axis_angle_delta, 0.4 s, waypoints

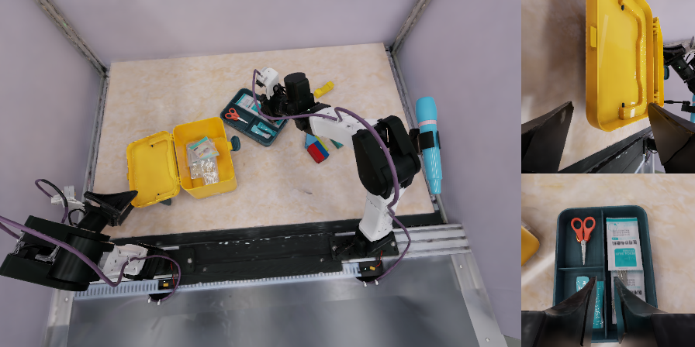R 461 -37 88, 56 68 -47, 76 -65 -3, 23. L 184 375 95, 87 -40 -29, 9 -46 89, 89. Camera -36 -3 840, 34 -1 -94, -8 -100 -2

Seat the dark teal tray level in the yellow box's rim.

right position: 0.0 0.4 -2.3; rotation: 0.22 -0.66 0.72 3.6; gripper: 2.2
left position: 0.0 0.0 0.0; gripper: 9.0
